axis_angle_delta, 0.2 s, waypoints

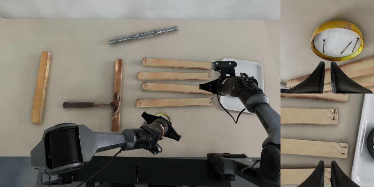R 296 -307 109, 36 -1 -93, -2 -100 1, 9. L 164 -99 57, 38 -33 -86, 60 80 -5, 9. Camera 1 4 851, 34 -1 -94, -2 -100 0

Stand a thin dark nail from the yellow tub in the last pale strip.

right position: 0.0 0.0 0.0; rotation: 0.70 -0.18 -0.69 0.1; gripper: 0.8
left position: -0.6 -0.3 -1.1; rotation: 0.69 -0.32 -0.65 3.7; gripper: 0.8
